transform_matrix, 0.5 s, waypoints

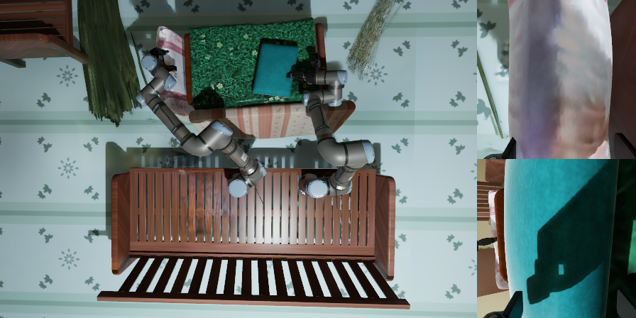R 659 -66 232, 11 88 -46, -6 -45 -89, 88. L 721 675 204, 16 0 -99, 2 -100 0, 88. Camera 219 167 1898, -2 4 -100, 0 -100 -4
right matrix: 0.992 -0.060 0.111 0.659 -0.126 -0.454 0.882 -0.066 -0.002 -0.889 -0.458 0.232; gripper: 0.088
left matrix: 0.987 0.021 0.158 0.721 0.020 -1.000 0.003 0.675 0.158 0.000 -0.988 0.204; gripper: 0.088

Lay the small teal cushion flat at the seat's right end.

right matrix: 0.992 -0.063 0.110 0.661 -0.127 -0.454 0.882 -0.050 -0.005 -0.889 -0.459 0.224
left matrix: 0.987 0.021 0.158 0.719 0.021 -1.000 0.003 0.676 0.158 0.000 -0.987 0.205
